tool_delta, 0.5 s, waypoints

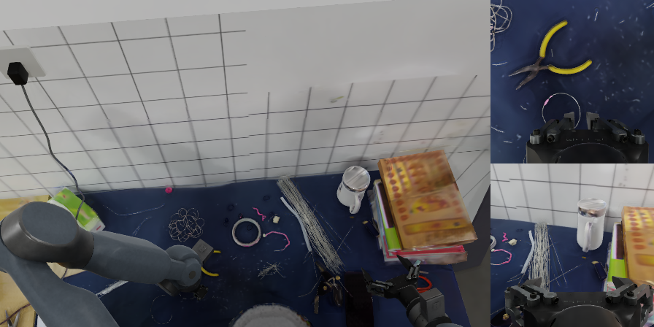R 334 1160 326, -27 56 78, 94 0 33, 103. L -170 1267 268, 0 100 1, 81 0 -59, 19. Camera 1287, -2 88 48, 100 2 0

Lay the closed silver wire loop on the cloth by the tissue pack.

L500500508500500500499
